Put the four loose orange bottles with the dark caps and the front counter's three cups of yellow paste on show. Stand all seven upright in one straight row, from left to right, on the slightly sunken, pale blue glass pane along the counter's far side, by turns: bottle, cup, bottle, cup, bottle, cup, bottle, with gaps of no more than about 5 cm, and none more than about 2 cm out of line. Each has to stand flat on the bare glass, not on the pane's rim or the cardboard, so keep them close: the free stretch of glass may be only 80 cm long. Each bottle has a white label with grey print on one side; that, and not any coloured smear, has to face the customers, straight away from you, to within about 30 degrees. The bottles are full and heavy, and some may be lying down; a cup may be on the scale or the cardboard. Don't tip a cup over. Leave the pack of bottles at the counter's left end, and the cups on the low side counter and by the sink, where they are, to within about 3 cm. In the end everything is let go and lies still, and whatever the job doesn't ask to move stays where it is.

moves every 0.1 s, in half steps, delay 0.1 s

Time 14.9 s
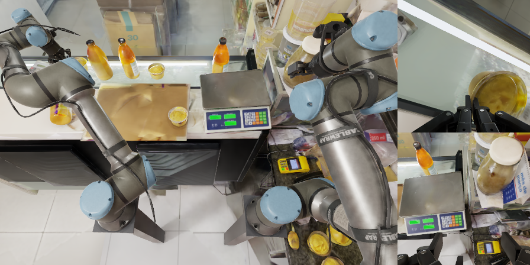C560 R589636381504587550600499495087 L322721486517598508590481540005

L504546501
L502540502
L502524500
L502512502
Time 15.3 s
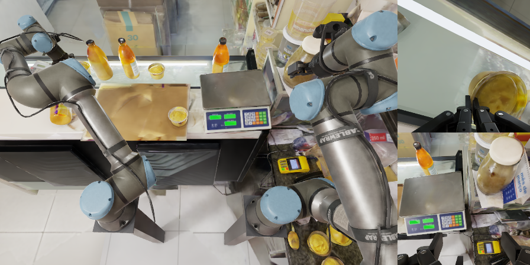C560 R589636381504587550600499495087 L323730487517598508590481540005

L502504502
L502504502
hold
hold
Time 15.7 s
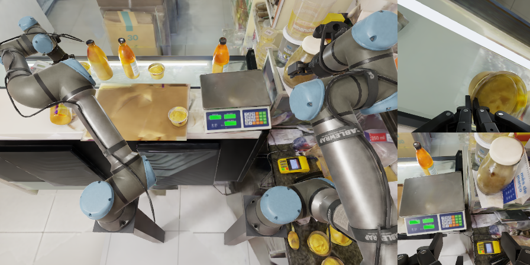C560 R589636381504587550600499495087 L323731487517598508590481540005

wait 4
L500498500500498500521
L500498500500498500521
L500498500500500500521
L500498500500500500511
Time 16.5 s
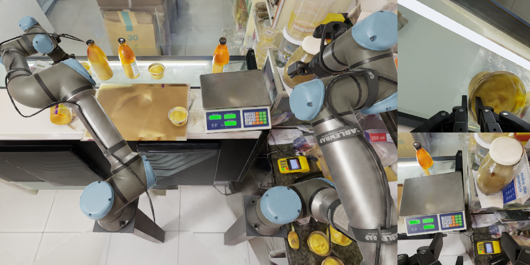C560 R589636381504587550600499495087 L323731487517598508589481541015

L497486496
L495474495
L489452476496502501500
L484438458493504504500
